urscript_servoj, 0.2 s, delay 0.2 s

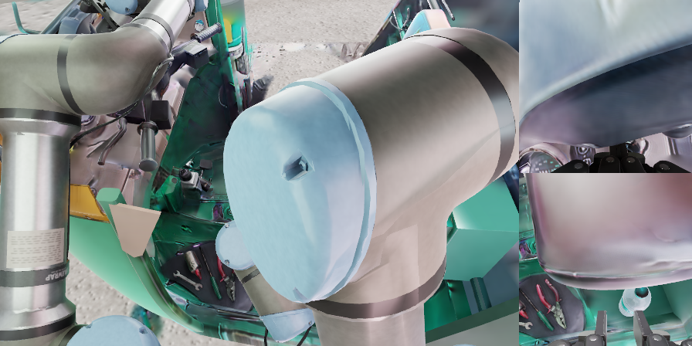R joints 127 -68 145 -189 -115 47, 329 42 100, 54 -14 -83, -26 -97 0, 26. L joints 92 -40 46 -75 -43 -85, 731 597 307, -25 74 -62, 92 -3 -40, 0. Camera -122 1 840, 67 10 -74, 9 -99 -5
servoj([2.2234, -1.1906, 2.5347, -3.2975, -1.9999, 0.8232]) # right
rq_move(179) # right
servoj([1.6144, -0.6996, 0.8024, -1.3164, -0.7444, -1.4813]) # left
rq_move(255) # left

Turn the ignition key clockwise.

servoj([1.5820, -0.7340, 0.8053, -1.2895, -0.7524, -1.5898]) # left
